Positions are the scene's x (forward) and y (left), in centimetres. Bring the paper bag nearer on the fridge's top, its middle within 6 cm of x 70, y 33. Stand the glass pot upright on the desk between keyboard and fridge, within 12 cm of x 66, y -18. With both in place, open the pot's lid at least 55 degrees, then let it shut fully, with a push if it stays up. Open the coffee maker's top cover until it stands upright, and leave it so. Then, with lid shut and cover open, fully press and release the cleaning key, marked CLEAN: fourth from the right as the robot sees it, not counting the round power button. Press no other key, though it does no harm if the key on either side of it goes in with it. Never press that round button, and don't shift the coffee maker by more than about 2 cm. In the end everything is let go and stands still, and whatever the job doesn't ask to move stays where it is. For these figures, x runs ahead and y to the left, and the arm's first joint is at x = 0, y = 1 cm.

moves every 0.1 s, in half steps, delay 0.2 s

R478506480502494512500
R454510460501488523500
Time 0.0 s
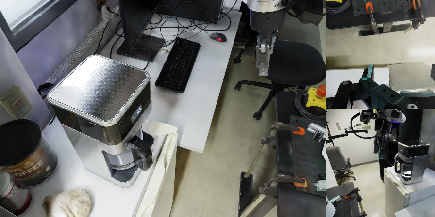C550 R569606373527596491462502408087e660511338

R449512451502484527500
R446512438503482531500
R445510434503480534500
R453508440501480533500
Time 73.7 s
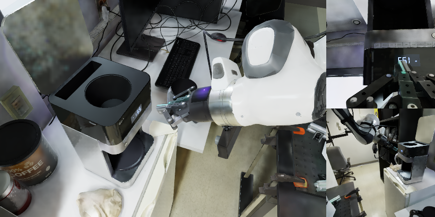C550 R497617346430560539451500413000e631512338

R476536494497494490500
R474528493498494491500
R471522493498494494500
R468514493499494496500
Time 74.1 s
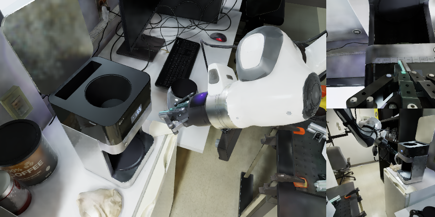C550 R499624346434565537451499413000e627512343

R468512493500494497500e468512530
R468510493500492497500e468512527
R468510490500492497500
R467506486502490499500
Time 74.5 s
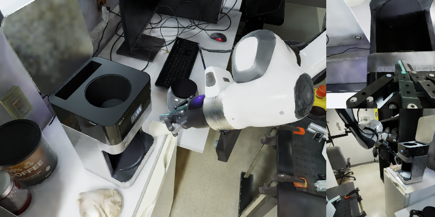C550 R499628347436568536450499413000e625513346

R467500483502490499500
R467496483503490500500
R467494483501490502500
R467494483501492502500
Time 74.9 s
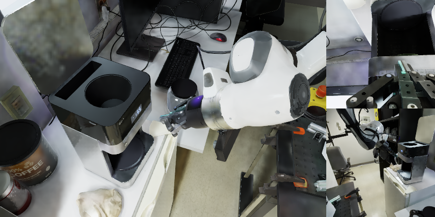C550 R499630348437569536450499413000e624514347

R467494483501492502500
R473496486501492502500
R481498493
R489502499
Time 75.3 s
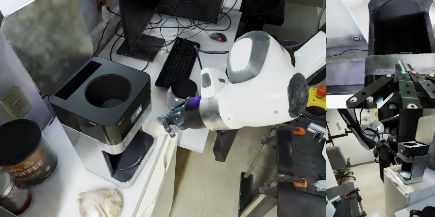C550 R497629346436568534452499412000e623514348

R496502501
hold
hold
R503496500
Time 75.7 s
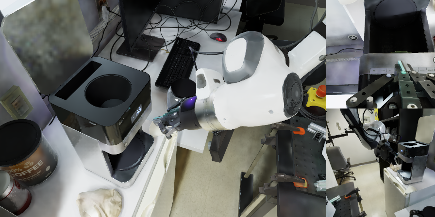C550 R495630346435568533454499411000e621515350

R503496500
R504496502
R504496502
R504496502
R504496502
R504496502
R489504509
R476512515
R475516513
R466520513
